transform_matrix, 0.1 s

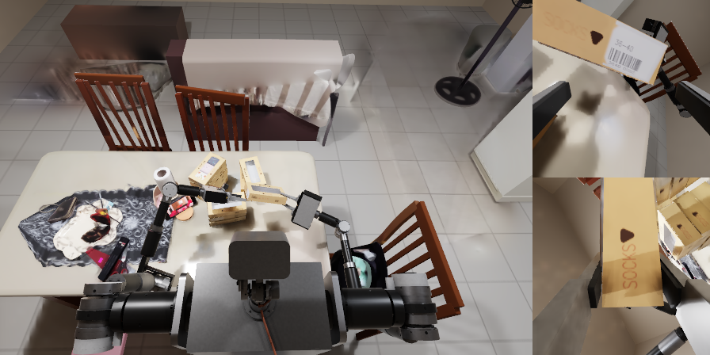R 515 -105 187, 48 88 0, -50 28 -82, 35. L 493 76 231, 4 -94 -34, -64 -28 71, 79. Camera -132 4 1282, 57 -3 -82, -2 -100 2
right matrix: 0.719 -0.504 0.479 0.515 -0.390 0.278 0.878 -0.105 -0.575 -0.818 0.003 0.187; gripper: 0.035
left matrix: 0.768 -0.639 0.041 0.493 -0.185 -0.284 -0.941 0.076 0.613 0.715 -0.336 0.231; gripper: 0.079

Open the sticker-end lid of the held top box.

right matrix: 0.719 -0.503 0.479 0.515 -0.390 0.277 0.878 -0.105 -0.575 -0.818 0.003 0.187; gripper: 0.032
left matrix: 0.762 -0.647 0.038 0.496 -0.191 -0.280 -0.941 0.058 0.619 0.709 -0.336 0.224; gripper: 0.080
